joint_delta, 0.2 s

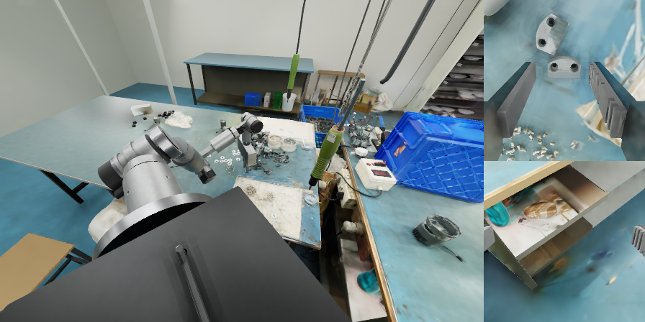R joints 65 -69 -69 -138 27 65 2, 398 -405 113, 78 -2 -63, -1 -100 1, 92. L joints -112 -61 94 -92 -31 111 10, 495 578 26, 1 0 -100, -25 -97 0, 36. Torso joints 649. Base. Head 57 43. Camera 112 48 677, 41 62 -67, 83 -56 0

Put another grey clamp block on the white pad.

L505498502507503488502499 E499500
